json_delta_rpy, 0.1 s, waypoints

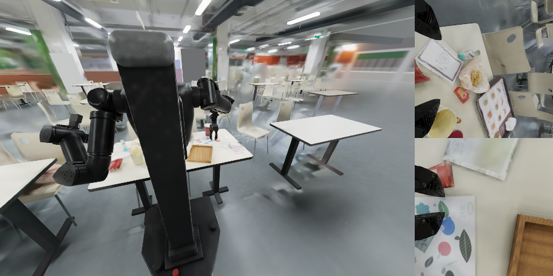R 455 -411 14, 0 1 -100, 21 98 1, 25. L 268 443 242, 75 -30 -58, -39 -92 -2, 92. Camera -675 -53 708, 84 -22 -49, -25 -97 0

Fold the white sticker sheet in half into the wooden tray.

{"right": {"position": {"x": -0.3, "y": -0.6, "z": -1.4}, "rotation": {"roll": -0.5, "pitch": 0.1, "yaw": -0.4}, "grip": 0.00}}
